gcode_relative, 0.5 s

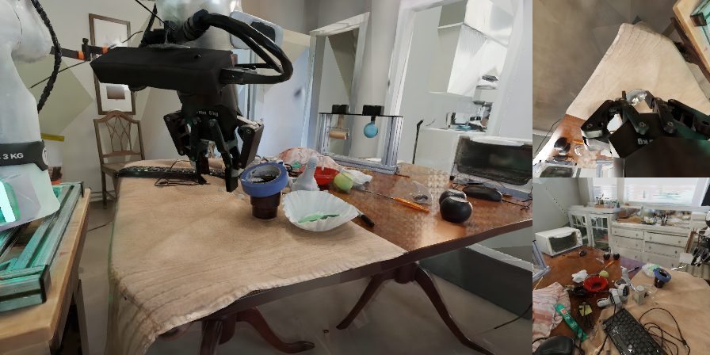R 314 -292 139, 18 21 -96, -63 77 5, 45. Camera 197 -658 236, 46 86 -23, 89 -46 6

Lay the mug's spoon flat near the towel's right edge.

G91 G1 X-20.1 Y-8.4 Z-75.9 A2.6 B-2.5 C-3.9 S4.8
